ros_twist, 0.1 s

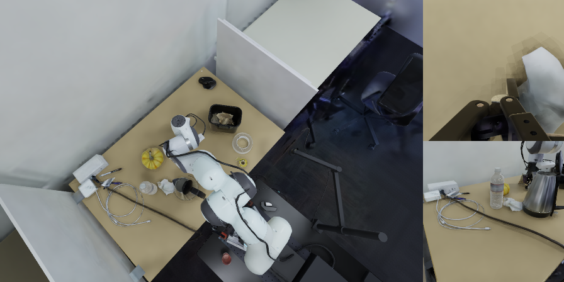R 663 -140 24, 0 0 -100, 14 99 0, 39. Camera 273 49 1300, 21 -22 -95, -75 -66 -1

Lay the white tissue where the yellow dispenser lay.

twist: {linear: {x: 0.000, y: 0.003, z: 0.008}, angular: {x: -0.02, y: -0.02, z: -0.01}}
gripper: {position: 0.001}
